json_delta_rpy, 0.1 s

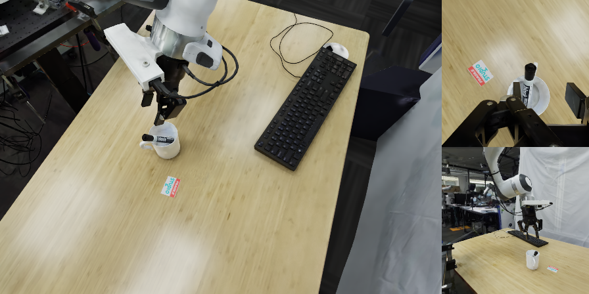R 571 20 179, -12 -44 -89, -97 23 2, 53. Camera 911 -143 705, -29 34 -90, 75 66 1

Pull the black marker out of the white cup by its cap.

{"arm": {"position": {"x": -0.7, "y": -4.7, "z": -12.7}, "rotation": {"roll": 0.1, "pitch": 0.0, "yaw": -0.1}, "grip": 0.48}}
